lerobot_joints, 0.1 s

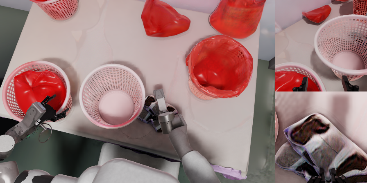R joints 14 8 -45 -61 31 45 -16, 379 -54 53, 29 13 -95, 40 -92 0, 12. L joints 47 11 -43 -119 -4 2 -60, 276 362 354, 76 -39 -51, -54 -82 -17, 69. Camera 109 5 1355, 27 6 -96, 21 -98 0
{"right_j1.pos": 13.5, "right_j2.pos": 8.1, "right_j3.pos": -45.2, "right_j4.pos": -61.2, "right_j5.pos": 30.9, "right_j6.pos": 45.4, "right_j7.pos": -16.0, "right_grip.pos": 17, "left_j1.pos": 46.9, "left_j2.pos": 11.2, "left_j3.pos": -43.2, "left_j4.pos": -119.0, "left_j5.pos": -3.5, "left_j6.pos": 2.1, "left_j7.pos": -60.0, "left_grip.pos": 98}

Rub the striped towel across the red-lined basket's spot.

{"right_j1.pos": 12.4, "right_j2.pos": 10.2, "right_j3.pos": -44.5, "right_j4.pos": -62.8, "right_j5.pos": 31.1, "right_j6.pos": 44.7, "right_j7.pos": -15.7, "right_grip.pos": 0, "left_j1.pos": 46.9, "left_j2.pos": 11.2, "left_j3.pos": -43.2, "left_j4.pos": -119.0, "left_j5.pos": -3.5, "left_j6.pos": 2.1, "left_j7.pos": -60.0, "left_grip.pos": 100}
